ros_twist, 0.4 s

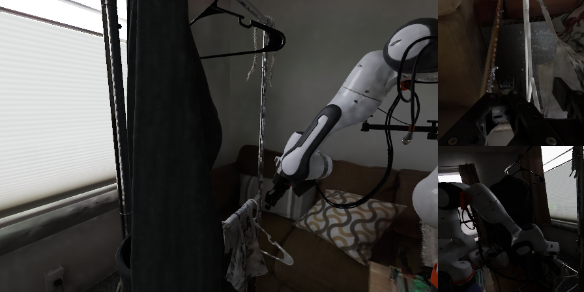R 517 -220 422, 36 -6 -93, 14 99 -1, 38. Camera 192 588 838, 59 -79 -19, -80 -60 0

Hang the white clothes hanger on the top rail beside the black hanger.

twist: {linear: {x: -0.051, y: -0.004, z: -0.098}, angular: {x: -0.06, y: -0.45, z: 0.17}}
gripper: {position: 0.038}
